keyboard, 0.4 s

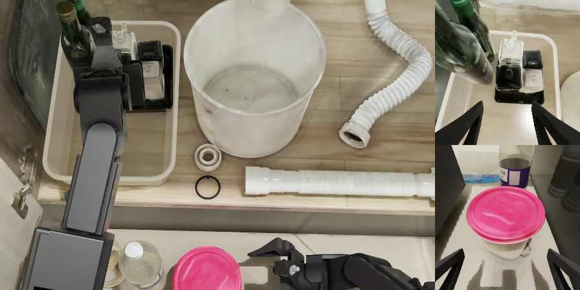R 69 1121 230, -92 40 4, 4 0 100, 99. L -173 857 520, -7 75 66, 100 1 9, 56. Camera 1234, 0 91 42, 100 0 0

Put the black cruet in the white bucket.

L> f7 w10 k1 x1
